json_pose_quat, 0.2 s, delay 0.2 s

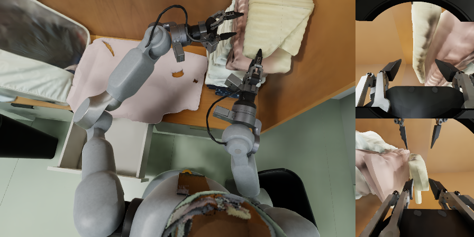R 529 -163 765, 98 -16 13, -13 2 99, 41. L 640 -94 777, 31 -95 6, 6 -4 -100, 88. Camera 111 51 1280, 30 4 -95, 13 -99 0
{"right": {"position": [0.529, -0.163, 0.765], "rotation": [0.573, 0.503, 0.426, 0.487], "gripper": 0.041}, "left": {"position": [0.640, -0.094, 0.777], "rotation": [0.130, -0.091, 0.679, -0.717], "gripper": 0.088}}

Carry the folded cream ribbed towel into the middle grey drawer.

{"right": {"rotation": [0.574, 0.503, 0.426, 0.486], "gripper": 0.000}, "left": {"position": [0.659, -0.144, 0.776], "rotation": [0.111, -0.073, 0.684, -0.717]}}
